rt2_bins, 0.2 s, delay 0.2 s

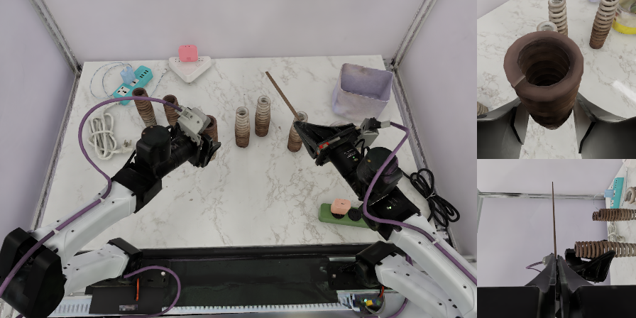R 254 -113 316, 87 50 6, 5 2 -100, 3. L 298 101 194, 73 -63 -24, -66 -74 -6, 47. Camera -184 15 936, 49 1 -87, 2 -100 -1

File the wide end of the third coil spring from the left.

0 129 126 128 128 128 126 255 118 132 113 166 136 103 246
